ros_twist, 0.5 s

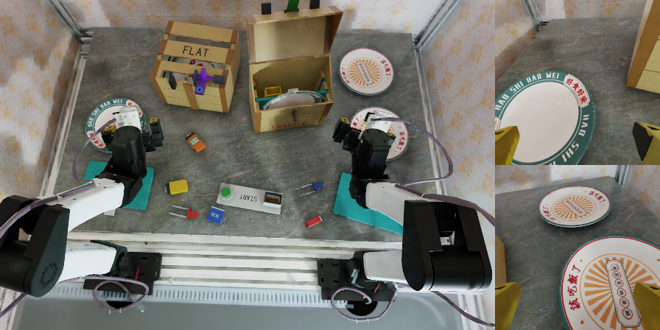R 386 -331 79, 87 -22 -45, -27 -96 -5, 94. L 369 306 88, 85 31 -43, 28 -95 -13, 94. Camera 10 -29 844, 32 2 -95, 3 -100 -1

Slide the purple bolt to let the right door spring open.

right_twist: {linear: {x: 0.000, y: 0.000, z: 0.000}, angular: {x: 0.00, y: 0.00, z: 0.00}}
right_gripper: {position: 0.094}
left_twist: {linear: {x: 0.029, y: -0.129, z: 0.082}, angular: {x: -0.11, y: 0.48, z: -0.24}}
left_gripper: {position: 0.063}
